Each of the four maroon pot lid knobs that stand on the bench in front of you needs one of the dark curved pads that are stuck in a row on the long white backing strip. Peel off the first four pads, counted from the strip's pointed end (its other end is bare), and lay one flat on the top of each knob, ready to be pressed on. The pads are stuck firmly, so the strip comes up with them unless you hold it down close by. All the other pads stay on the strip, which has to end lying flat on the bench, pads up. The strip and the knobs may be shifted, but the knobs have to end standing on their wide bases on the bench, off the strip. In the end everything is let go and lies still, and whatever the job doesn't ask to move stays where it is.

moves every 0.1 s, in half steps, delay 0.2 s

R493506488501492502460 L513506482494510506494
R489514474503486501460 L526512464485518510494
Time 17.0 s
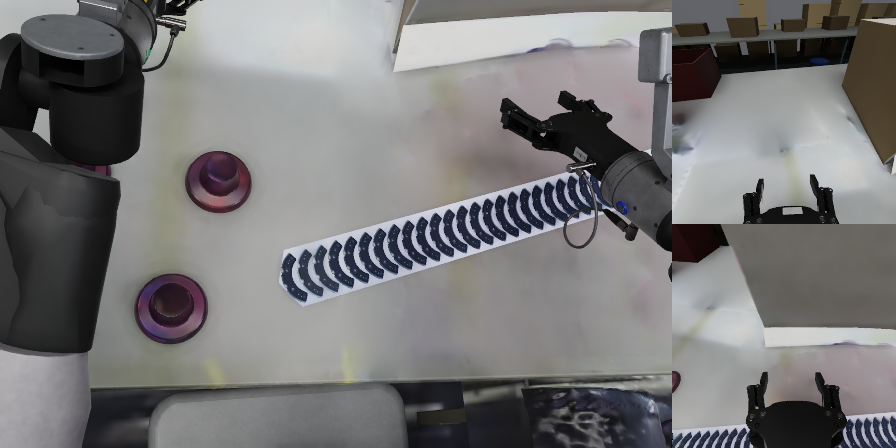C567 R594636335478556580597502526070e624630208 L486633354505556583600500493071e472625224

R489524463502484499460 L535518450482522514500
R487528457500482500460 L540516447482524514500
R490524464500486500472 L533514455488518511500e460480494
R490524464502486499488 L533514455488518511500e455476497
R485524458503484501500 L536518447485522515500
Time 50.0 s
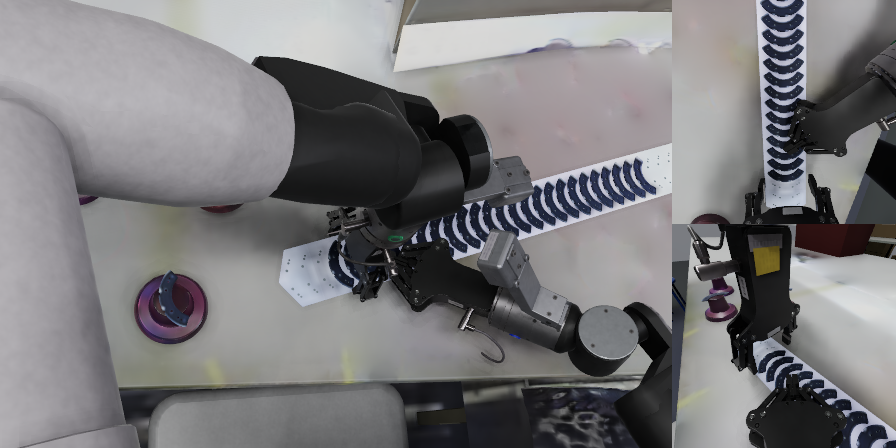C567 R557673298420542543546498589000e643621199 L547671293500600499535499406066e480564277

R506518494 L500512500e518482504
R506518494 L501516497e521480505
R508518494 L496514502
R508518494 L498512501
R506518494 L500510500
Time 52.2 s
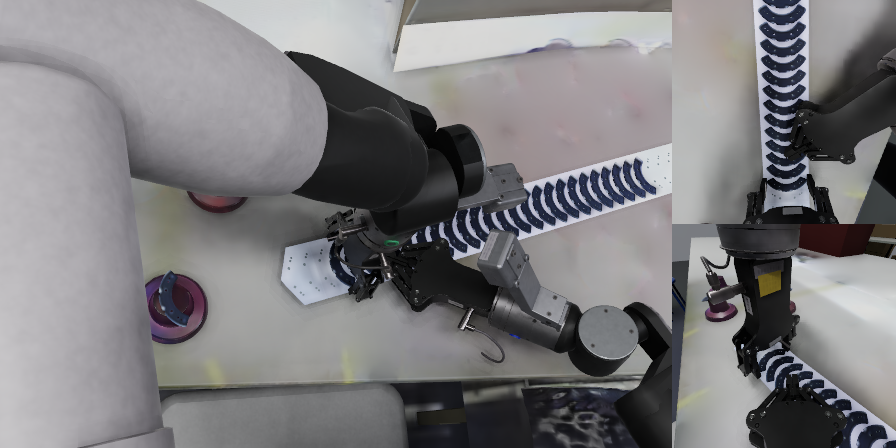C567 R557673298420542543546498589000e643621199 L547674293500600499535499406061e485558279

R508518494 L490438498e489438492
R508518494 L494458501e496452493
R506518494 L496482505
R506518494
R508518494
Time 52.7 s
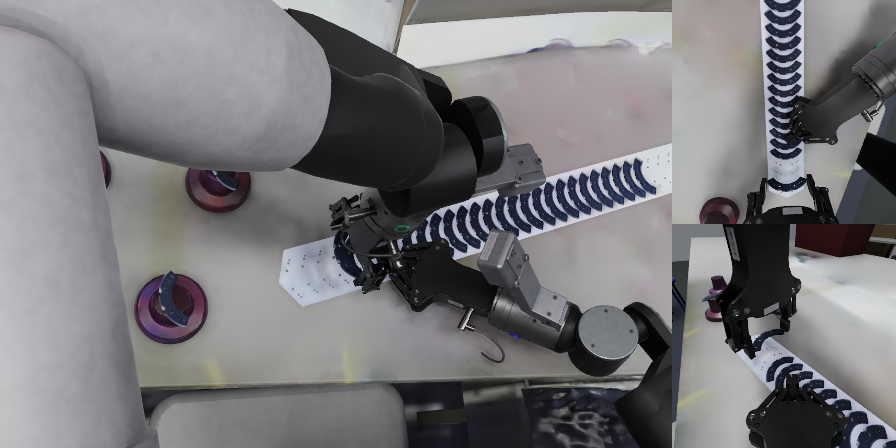C567 R557673298420542543546498589000e643621199 L545663293500600499535500406061e482549277

R508518494
R506518494
R506518494
R508518494
R508506494 L475486495
R509494495 L448472491
R516480501 L429478494
R522466507 L426490492e442472472
R524460512 L424498488e441478470
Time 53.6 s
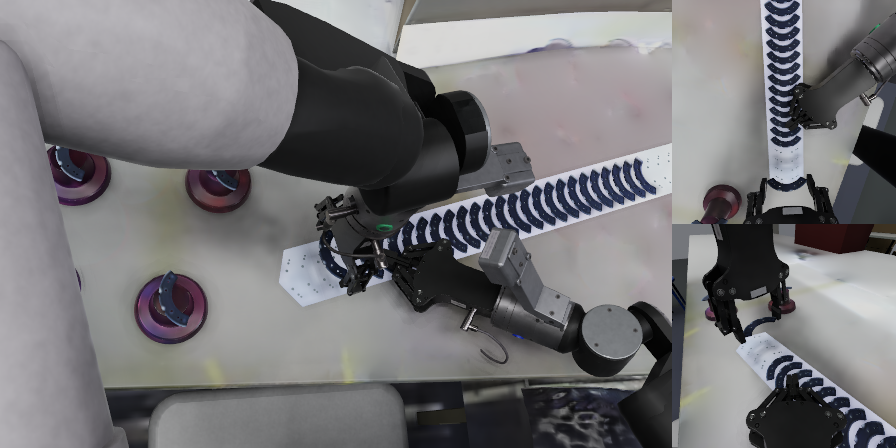C567 R558672297420543542547499589000e644621199 L539660292499600499534499406061e477546275

R515476508 L450498495
R519482510500500500540 L452498494
R530480514498500501540 L440498493
R539476522500500500540 L425500490
R525484518502500499540 L452500494e453508471
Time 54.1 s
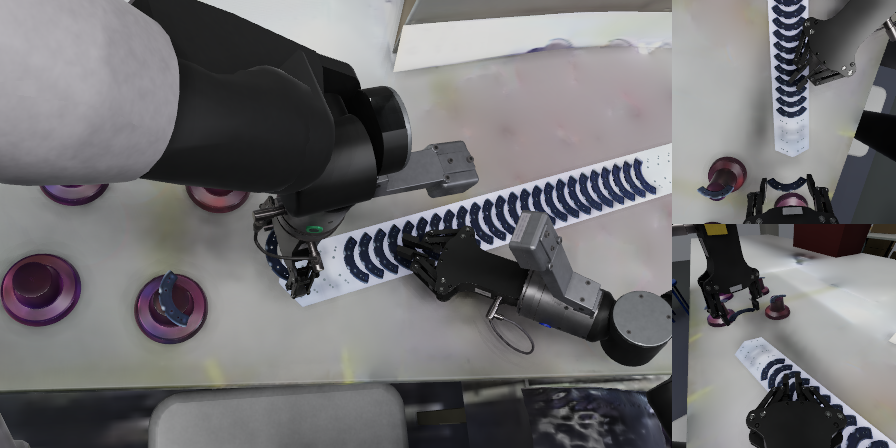C567 R564665300420543542546500589028e647619199 L522659289499600499534500406061e464543268

R525486518502502499530 L451500492e448512466
R533484519500500500517 L443500490
R540480524499500498505 L425502487
R528486519 L452500494
R522486516 L452500491e453518457
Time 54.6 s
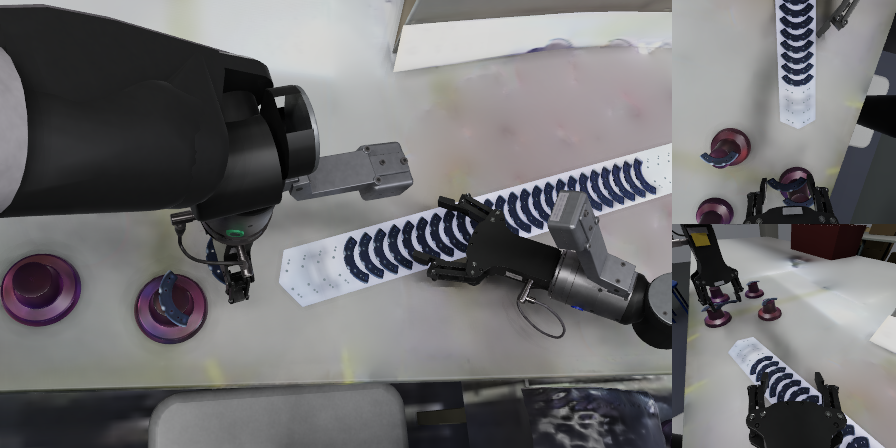C567 R571660305420544541546500589070e650617202 L507659287499600499534500406061e451543259

R524486515 L441500491e442524442
R531484520 L429502485
R521490514 L454500490
R517492511 L452498494e463516452
R517492511 L440500493e455522436
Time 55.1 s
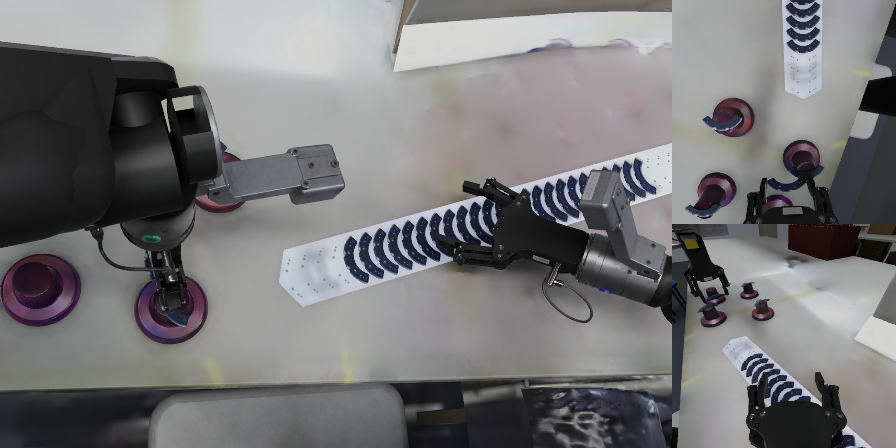C567 R577657308420544542546500589070e653616204 L493659285499600499535499406061e440544247

R521490514 L427502486
R514492509 L454502490
R507496505 L454500495
L448500496e472526442
L445502495e471534436
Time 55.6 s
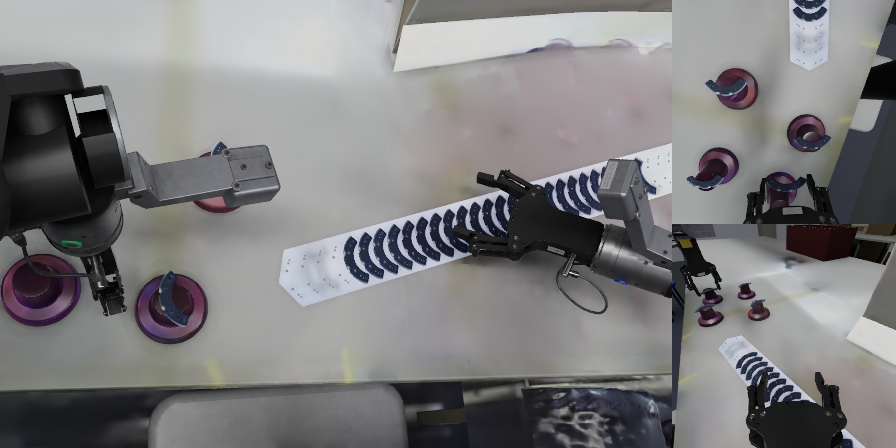C567 R580656310420544542546500589070e654615205 L480659283500600499534499406061e433547235

L462504493
L472508494
L476512497
L478512498e491526475
L481510499e490530473
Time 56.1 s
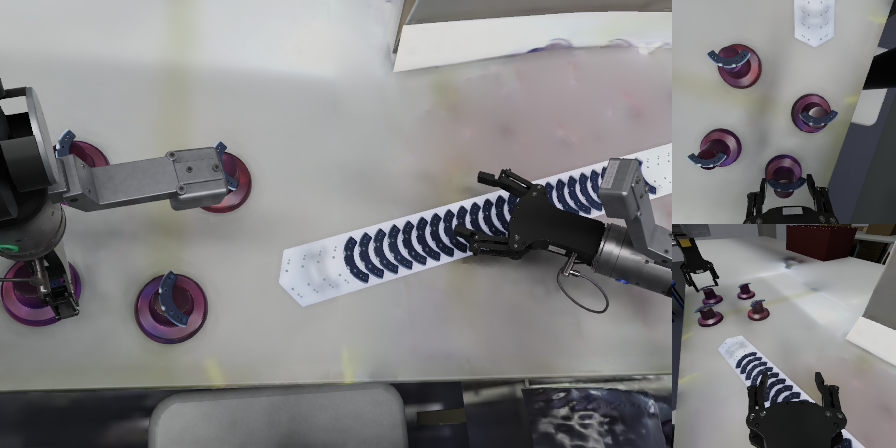C567 R580656310420544542546500589070e654615205 L470661282499600499534500406061e429551226

L486512496
L486510496
L487508498
L485510497
L489508497e495522482
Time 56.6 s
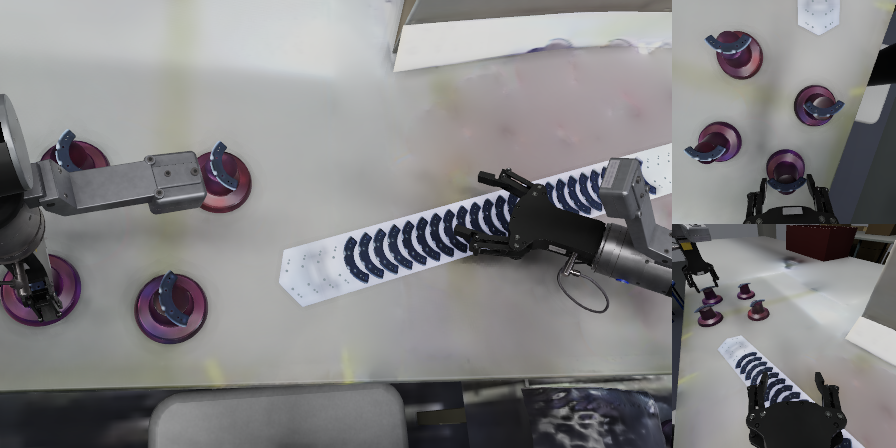C567 R580655310420544542546500589070e654615205 L467662282500600499535500406061e428555223

L494504497e496520484
hold
hold
hold
hold
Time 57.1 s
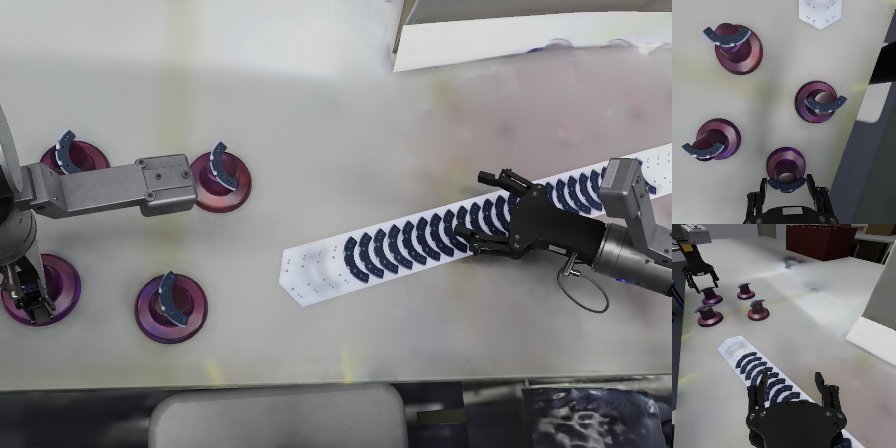C567 R580655310420544542546500589070e654615205 L466663281499600499535500406061e428557221

L499504498
L499506498
L499506498
hold
L500502500502500499514
L500500500500500500505
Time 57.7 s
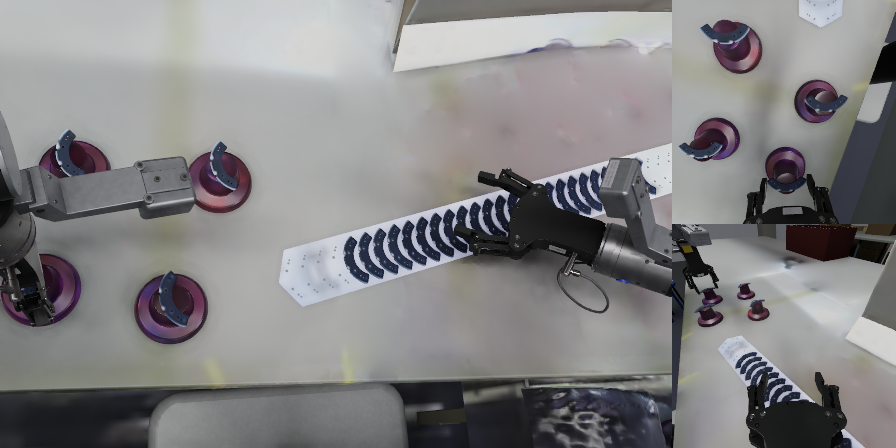C567 R580655310420544542546500589070e654615205 L465664281499600499535499406061e428558221

L500492500
L501484502e498508488
L499460503502500499505e495506473
L502442499502500499505
L502424504
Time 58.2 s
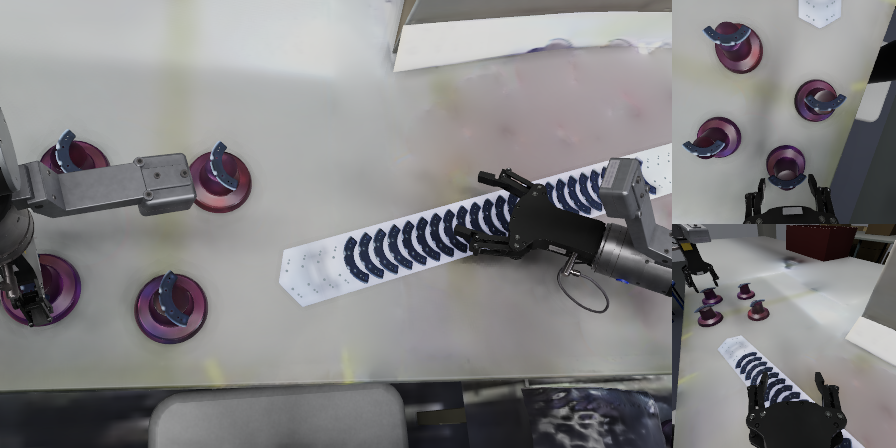C567 R580655310420544542546500589070e654615205 L465662281499600499535499406066e427558219

L502414508
L500444509
L500478509
hold
hold
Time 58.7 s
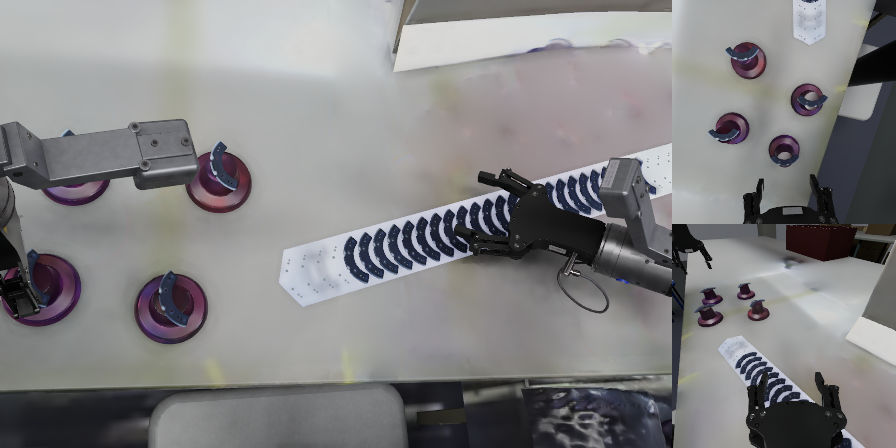C567 R580655310420544542546500589070e654615205 L465647281499600499535500406070e427557213

hold
hold
hold
hold
hold
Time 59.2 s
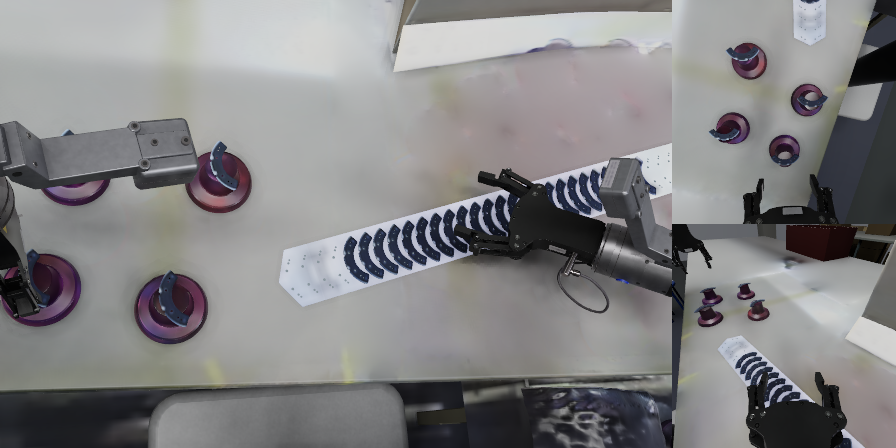C567 R580655310420544542546500589070e654615205 L465647281499600500535500406070e427557213

hold
hold
hold
hold
hold
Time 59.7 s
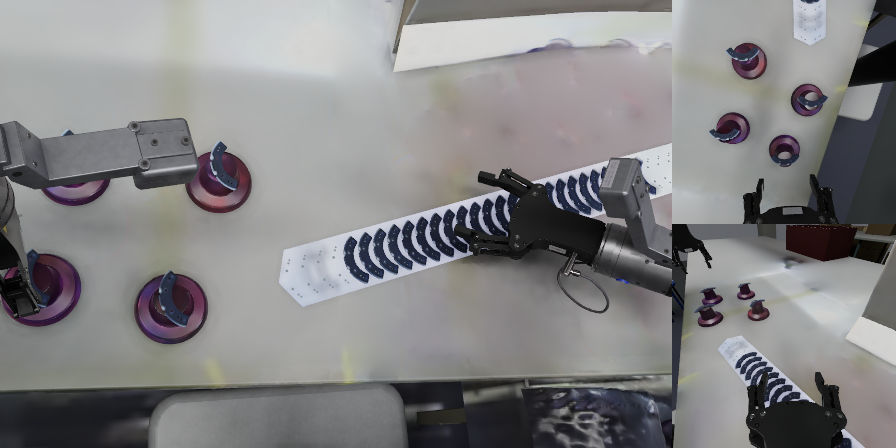C567 R580655310420544542546500589070e654615205 L465647281499600500535500406070e427557213

hold
hold
hold
hold
hold
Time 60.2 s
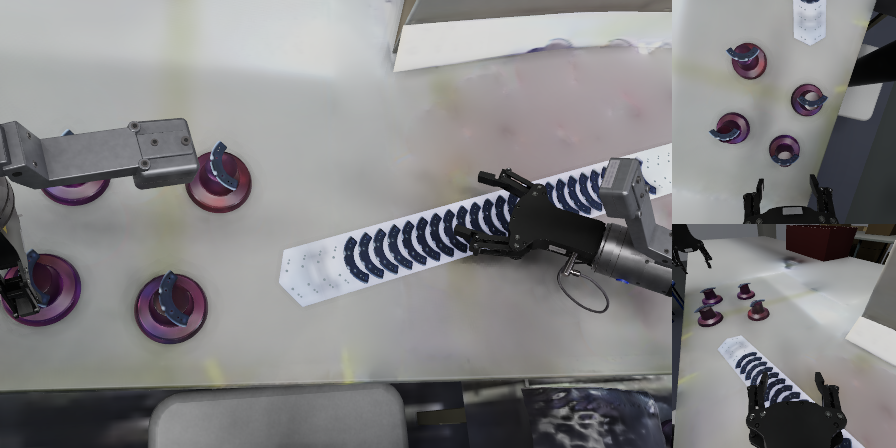C567 R580655310420544542546500589070e654615205 L465647281499600500535500406070e427557213

done
